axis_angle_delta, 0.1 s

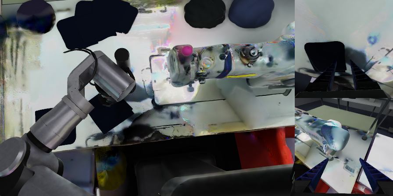R 260 -517 221, 73 39 -56, 50 -87 4, 103. L 298 236 22, 0 0 -100, 52 -86 0, 46. Camera 169 186 841, 14 -6 -99, -11 -99 4

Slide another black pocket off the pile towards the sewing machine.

left position: 0.0 0.0 0.0; rotation: -0.24 -0.26 0.93 0.1; gripper: 4.2
